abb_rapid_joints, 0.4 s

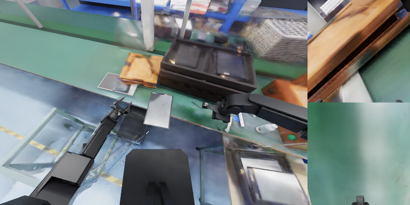R joints -32 58 65 -94 -44 30 62, 426 -322 44, 0 1 -100, 93 -36 0, 4. L joints -3 -21 -15 75 -23 -1 31, 534 195 55, 86 -51 2, -38 -67 -64, 51. Torso joints 40. Base. Camera 217 24 581, 50 1 -87, 0 -100 0
T_ROB_R: MoveAbsJ [-32.1,58.4,65.3,-93.8,-44.0,30.3,61.7], vmax, fine, tool0;
T_ROB_R: g_MoveTo 4.1;
T_ROB_L: MoveAbsJ [-2.6,-20.8,-15.2,75.5,-22.9,-0.9,30.8], vmax, fine, tool0;
T_ROB_L: g_MoveTo 50.8;
Set_torso [40.0];
Set_base [0.0,0.0,0.0];

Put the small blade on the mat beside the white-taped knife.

T_ROB_R: MoveAbsJ [-30.3,59.0,65.3,-92.1,-40.8,30.7,56.6], vmax, fine, tool0;
T_ROB_R: g_MoveTo 0.9;
T_ROB_L: MoveAbsJ [-1.3,-22.0,-19.1,69.9,-30.6,5.6,44.3], vmax, fine, tool0;
T_ROB_L: g_MoveTo 51.9;
